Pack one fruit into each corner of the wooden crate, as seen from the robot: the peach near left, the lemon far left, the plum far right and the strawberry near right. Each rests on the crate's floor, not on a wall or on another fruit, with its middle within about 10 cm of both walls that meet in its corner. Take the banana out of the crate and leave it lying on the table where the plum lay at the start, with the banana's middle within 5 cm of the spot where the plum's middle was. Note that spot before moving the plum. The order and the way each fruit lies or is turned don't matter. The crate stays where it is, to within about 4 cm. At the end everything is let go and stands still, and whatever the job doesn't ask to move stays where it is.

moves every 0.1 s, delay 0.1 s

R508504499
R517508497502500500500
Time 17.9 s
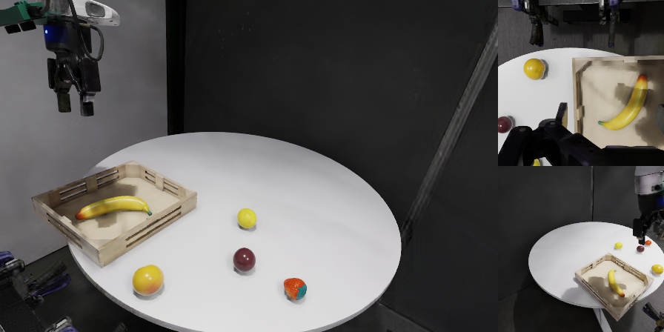C527 R424558396507597477421519558083e384453304

R535516494503501501500
R551523492503500501500
R567530488504500500500
R575535487504500500500
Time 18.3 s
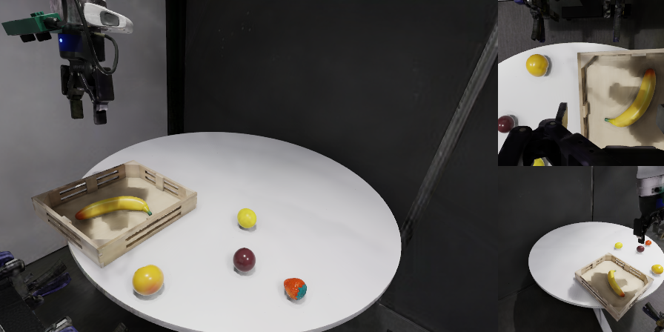C527 R433561395505598479421517559083e386453306

R578539487504500500500
R578540487504499501500
R578540488504499501500
R578540489504499501500
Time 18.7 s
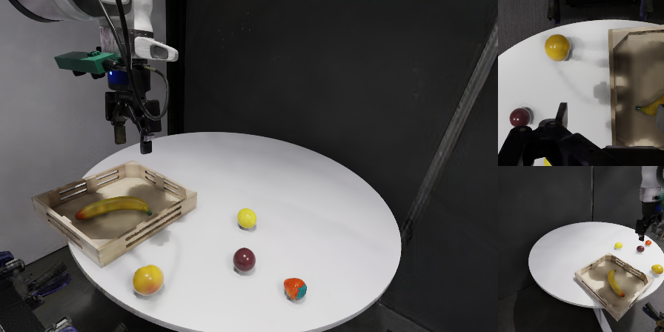C527 R455572390504599484422513561083e394454312

R578539491504499500500
R579539493504499500500
R580541494504499500500
R580542494504499500500
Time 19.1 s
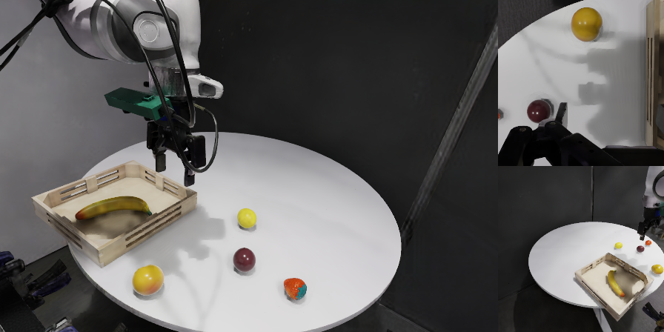C527 R477584385503599489423509563083e406456319

R580545494505500501500
R579547495505500501500
R572548497505500502500
R566548499505500502500
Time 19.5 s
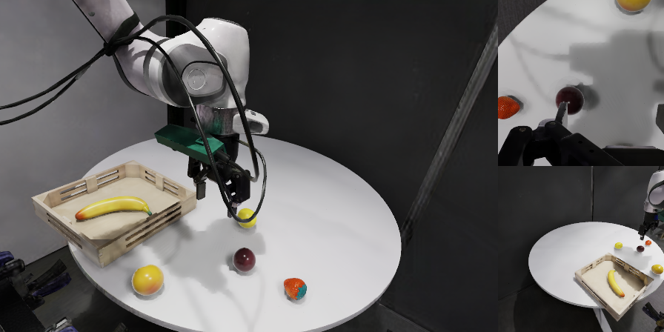C527 R499597381502600493423506564083e421463327

R553544502505500501500
R543540504505500501500
R528531505505500501500
R518522507505500501500
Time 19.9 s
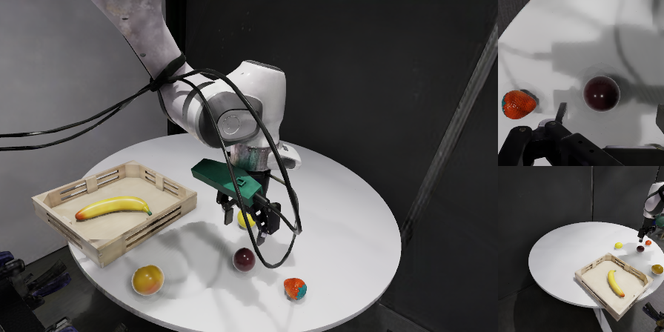C527 R513610379501600496424503565083e433472332

R511512507504499500500
R507504507503499500500
R505500507
R505498506
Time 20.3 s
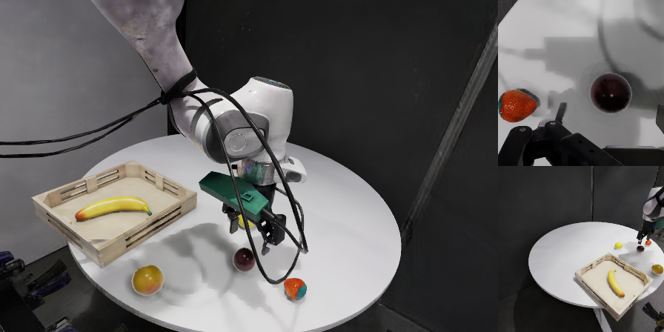C527 R516614379500600498424501565083e437475334

R504499505
R504499504
R503500502
R502501501
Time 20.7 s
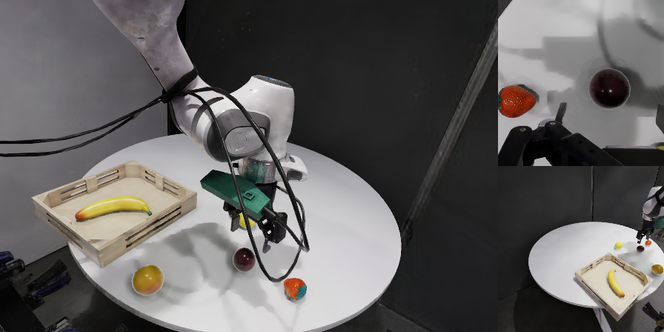C527 R516614381500600499424501564083e438475333

hold
hold
hold
hold
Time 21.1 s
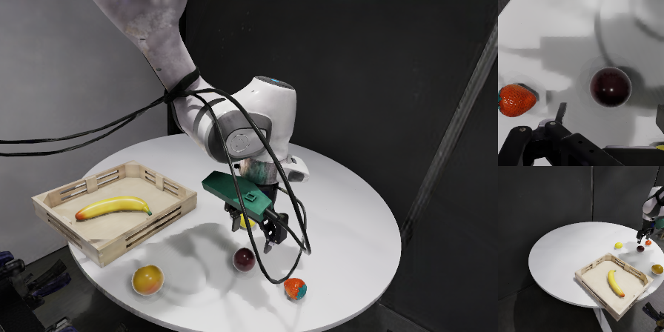C527 R517614381500600500423500564083e438476333

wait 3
R498509500
R495518501
R495531501
R495541500
R496540499
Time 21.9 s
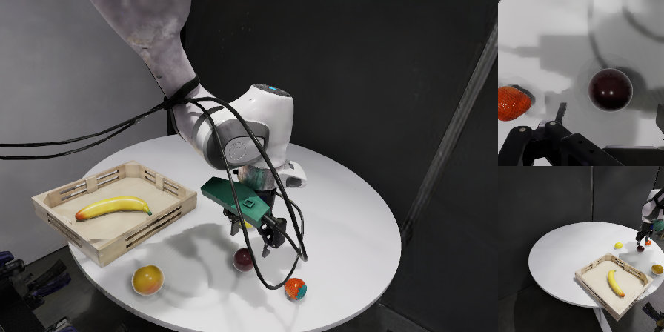C527 R516619381500600500423500564083e440478334

R497536499
R499525501
R501516502
R502508502
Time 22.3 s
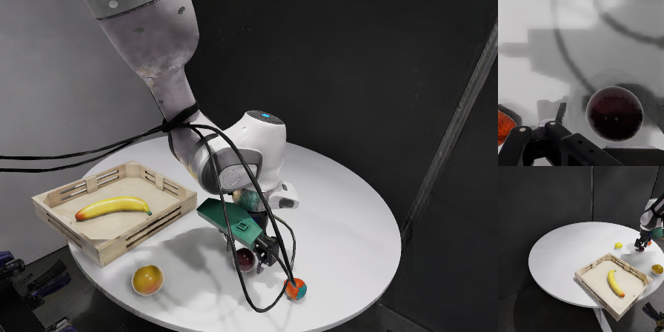C527 R515630380500600500423500564083e444483337

R502503502
hold
hold
R500500501500501500460
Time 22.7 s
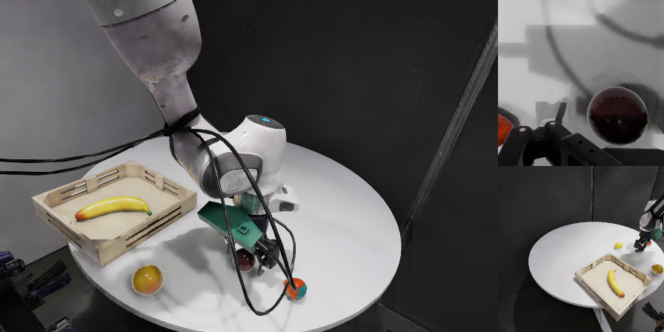C527 R515631381500600500423500564083e445484338

R499500500500501500460
R499500500500501500460
R499500500500501500460
R499500500500501500460
